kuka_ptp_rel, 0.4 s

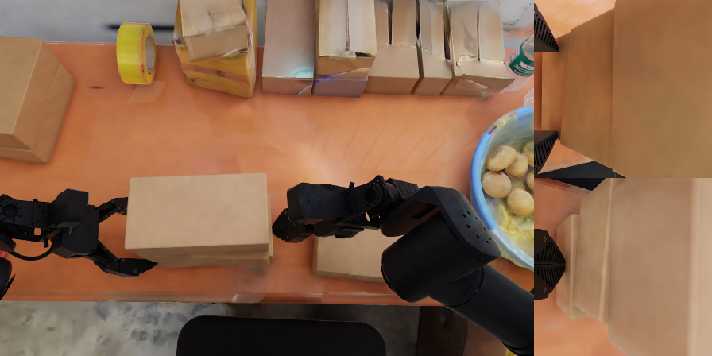R joints -19 -33 48 -131 17 60 72, 306 26 65, -6 56 -83, 99 11 0, 0. L joints 32 56 14 -111 15 3 -69, 278 255 50, 8 -73 -68, -99 -12 1, 81. Camera 153 44 801, 32 2 -95, 5 -100 0

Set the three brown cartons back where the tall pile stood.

R: PTP_REL {A1 1.33, A2 -0.13, A3 0.14, A4 0.62, A5 0.09, A6 -1.31, A7 -1.15}
L: PTP_REL {A1 0.96, A2 -0.84, A3 0.13, A4 1.16, A5 -0.80, A6 -1.72, A7 0.23}
L: GRIP(79.6)
